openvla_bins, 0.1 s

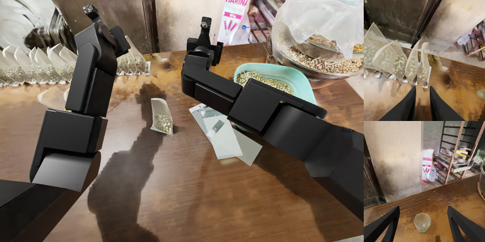R 90 -277 576, 28 -71 65, 96 23 -17, 69. L -207 -252 555, 4 -33 94, 91 -38 -18, 19. Base. Camera 517, 1 -50 -87

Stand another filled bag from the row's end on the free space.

128 128 128 128 128 128 179 126 123 134 130 126 128 48 128 128 128
